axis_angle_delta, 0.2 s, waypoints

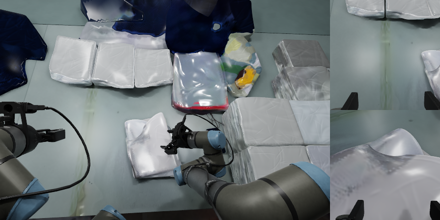R 467 -95 84, 28 63 -72, 90 -43 -2, 87. L 379 313 435, 48 0 -88, 0 -100 1, 87. Camera 142 7 1051, 45 -10 -89, -5 -99 9

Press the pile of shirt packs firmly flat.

right position: 0.6 0.8 1.6; rotation: -0.23 0.64 -0.73 6.8; gripper: 8.7
left gripper: 8.7
